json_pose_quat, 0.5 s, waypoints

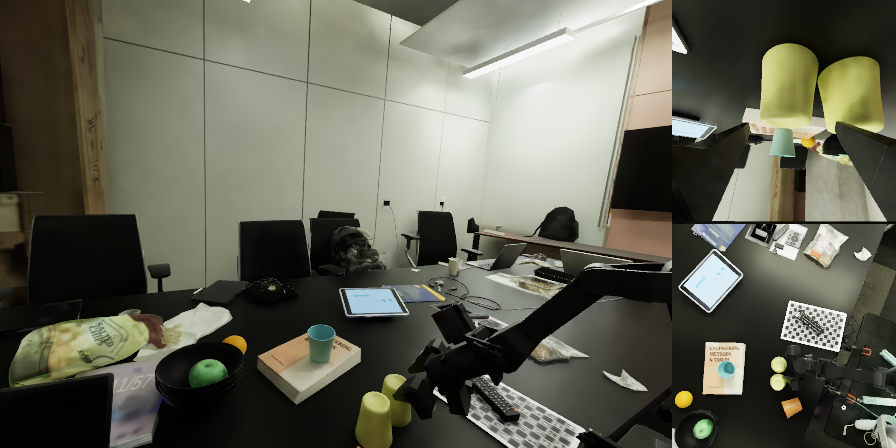R 395 125 96, 67 31 -67, -49 87 -9, 86. Camera -30 534 518, 89 -44 -13, -44 -90 6
{"arm": {"position": [0.395, 0.125, 0.096], "rotation": [0.401, -0.250, 0.880, 0.060], "gripper": 0.086}}

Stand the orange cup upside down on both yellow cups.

{"arm": {"position": [0.349, 0.166, 0.101], "rotation": [0.377, -0.665, 0.635, -0.106]}}
